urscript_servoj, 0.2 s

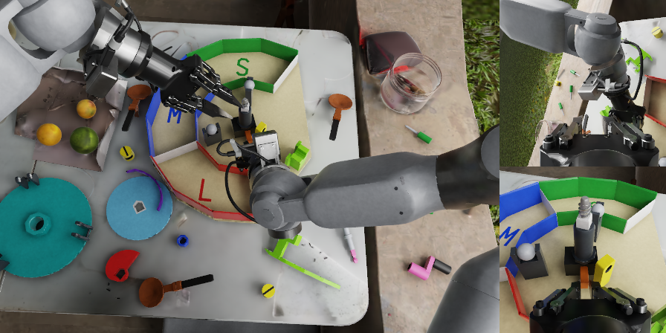R joints -136 -64 79 116 130 12 51, 523 -12 33, 67 19 -71, 27 -96 -1, 12. L joints 135 41 -116 -91 -35 -35 64, 464 14 281, -8 -74 -67, -31 66 -69, 28. Camera 122 -27 896, 37 1 -93, 4 -100 0
servoj([-2.3790, -1.1089, 1.3853, 2.0200, 2.2771, 0.2118, 0.8919]) # right
rq_move(221) # right
servoj([2.3590, 0.7139, -2.0219, -1.5902, -0.6183, -0.6109, 1.1126]) # left
rq_move(175) # left

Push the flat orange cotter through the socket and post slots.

servoj([-2.3812, -1.1101, 1.3847, 2.0145, 2.2763, 0.2114, 0.8894]) # right
rq_move(177) # right
rq_move(177) # left
